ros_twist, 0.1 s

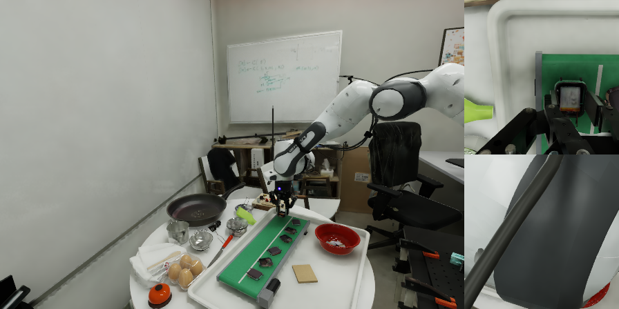R 674 -194 77, 0 2 -100, -100 5 0, 35. Camera 331 745 604, 53 -81 -24, -84 -54 -4

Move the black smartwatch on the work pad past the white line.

twist: {linear: {x: 0.000, y: 0.000, z: 0.000}, angular: {x: 0.00, y: 0.00, z: 0.00}}
gripper: {position: 0.000}
